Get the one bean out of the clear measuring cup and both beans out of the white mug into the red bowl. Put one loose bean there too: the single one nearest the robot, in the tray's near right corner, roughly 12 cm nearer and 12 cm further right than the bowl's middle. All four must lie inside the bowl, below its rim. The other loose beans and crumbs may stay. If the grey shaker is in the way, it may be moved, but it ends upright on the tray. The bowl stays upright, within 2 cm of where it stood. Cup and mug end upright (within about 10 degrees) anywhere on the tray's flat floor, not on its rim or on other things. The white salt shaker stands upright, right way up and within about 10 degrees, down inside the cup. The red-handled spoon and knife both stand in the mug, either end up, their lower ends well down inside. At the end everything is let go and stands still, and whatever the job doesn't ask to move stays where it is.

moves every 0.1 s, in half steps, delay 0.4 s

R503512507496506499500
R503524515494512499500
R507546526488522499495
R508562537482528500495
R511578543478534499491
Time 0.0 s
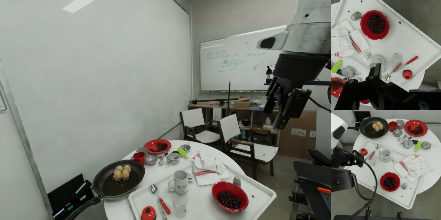C514 R567532336490597522462517409084e687449290

R512586548476538499495
R512590548476540499492
R512592548476542497500
R513590546476542497494
R513588546478542497500
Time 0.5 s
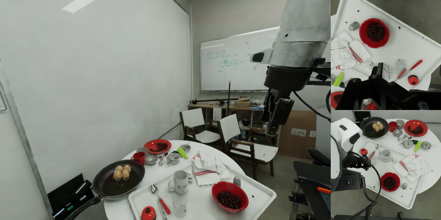C514 R568540341494599516451511414076e682447291

R513588544479542495493
R513590544480542496500
R515590544480542496493
R515590544481542494500
R515588544483540494494
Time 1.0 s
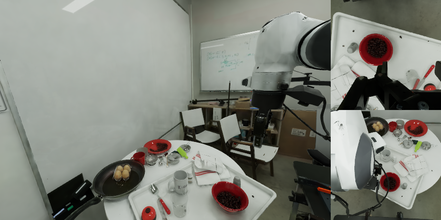C514 R571556350499600503431501427067e669442298

R515586544483540494500
R513584546485542493492
R512586548487542493500
R512586548490542492493
R515588546490544492500
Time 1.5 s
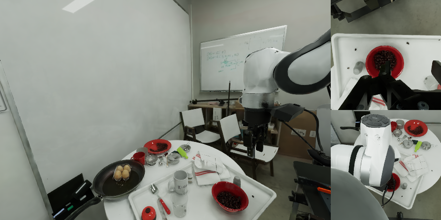C514 R575572358502600491416497446058e655440309

R517588545492544492493
R519588545492542492500
R521588545493542492493
R523588546495544493500
R523590546499544494492
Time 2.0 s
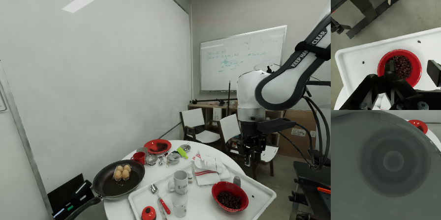C514 R579587365503599484405498468048e642441322

R525590544499544494500
R528590543502544492493
R530588541504544493500
R530588541506544493493
R532588542507544495500
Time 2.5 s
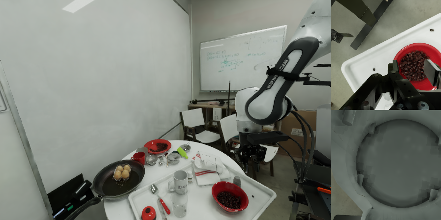C514 R584602373503598480400501493038e631446335

R534590540507544495493
R536590541509544496500
R537590539509540496495
R533588536511538498500
R532588533512530501500
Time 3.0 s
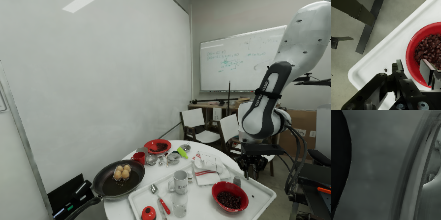C514 R590618379501598483402504518029e623455347

R528582531512524501500
R522566523508516500500
R518556520508510500500
R513546517508508502500
R511540515508506502500
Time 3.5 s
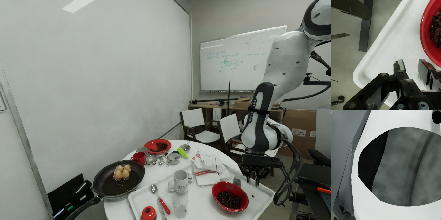C514 R598633386500599490408504540024e618465359

R510534512506504501500
R510528510
R506524510504500501500
R507520508
R507520508504500501500
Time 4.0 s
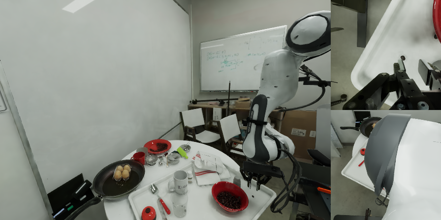C514 R602642390500600495411502545024e617475367

R509520506
R507518506
R505512503
R502506502
hold
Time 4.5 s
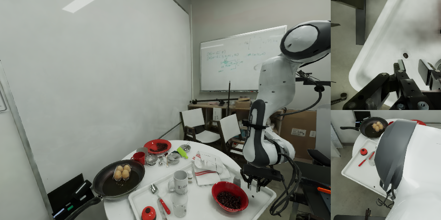C514 R603646392500600498411501546024e617479371

hold
hold
hold
hold
hold
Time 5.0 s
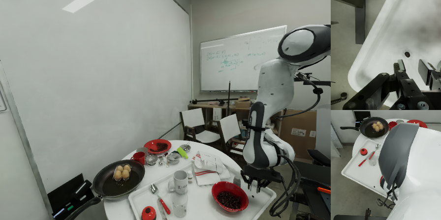C514 R604648392500600498411501547024e617481372

hold
hold
hold
R499506496
R499510494
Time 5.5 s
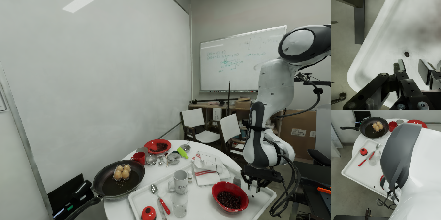C514 R604648392499600498411500546024e617481373

R497516493
R497518493
R495520495
R495522497
R494522499
R496524501
R496524501
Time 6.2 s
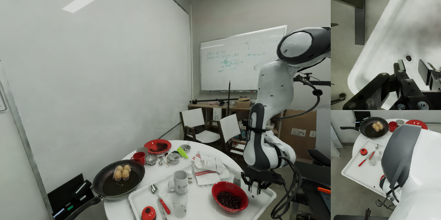C514 R604650391500600498411500545024e617483373

R495524503
R495518503
R495514503
R495510503
R497510503
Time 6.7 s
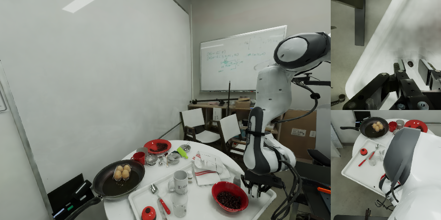C514 R604653390500600498411501545024e616486375

R497510503
R497510503
R497510503
R497510503
R497510503
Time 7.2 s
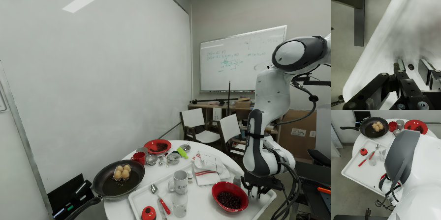C514 R603655390500600498411501545024e616488376

R497514503
R497516503
R497520503
R497522503
R500500500
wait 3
R500500500500500500476
R500500500500500500476
R500500498500500500479
R502502498500500500489
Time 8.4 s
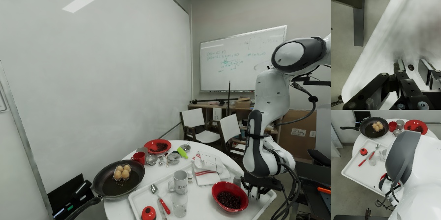C514 R603656390500600499411500546024e616489376

R500500498500500500493
R500500498500500500493
R500500498500500500493
R502500498
R500490498
